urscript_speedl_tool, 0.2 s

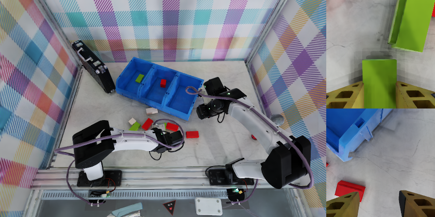R 194 711 386, -11 95 31, 94 -1 35, 44. L -29 837 276, -5 92 38, 99 1 10, 31. Camera 852, -1 87 50, 100 1 0

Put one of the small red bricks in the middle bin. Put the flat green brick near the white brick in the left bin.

speedl(in_tool([0.000, 0.000, 0.000, 0.00, 0.00, 0.00]), a=5) # right
rq_move(138) # right
speedl(in_tool([0.027, -0.018, -0.087, 0.04, -0.04, 0.14]), a=5) # left
rq_move(192) # left
